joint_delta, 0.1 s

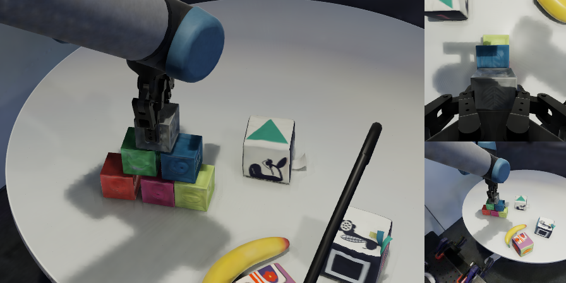R joints -187 -67 105 -128 -90 63, 582 64 149, -1 0 -100, -94 -35 0, 45. Camera 5 -408 750, 64 41 -65, 54 -84 0

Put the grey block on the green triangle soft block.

R490500444552500490460
